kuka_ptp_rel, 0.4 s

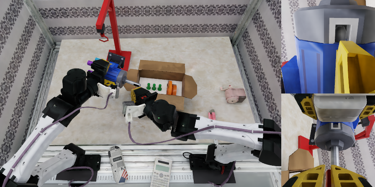R joints 72 70 50 11 32 -64, 208 40 301, 77 62 -15, 32 -18 93, 5. L joints -26 52 56 -25 1 90, 282 148 315, 81 -45 -37, -32 18 -93, 86. Camera -169 3 956, 49 2 -87, 0 -100 -2

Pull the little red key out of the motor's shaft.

R: PTP_REL {A1 -2.24, A2 -9.76, A3 -4.33, A4 -5.13, A5 0.38, A6 3.40}
R: GRIP(0.0)
L: PTP_REL {A1 -0.07, A2 0.00, A3 0.00, A4 0.00, A5 -0.07, A6 -0.03}
L: GRIP(45.7)
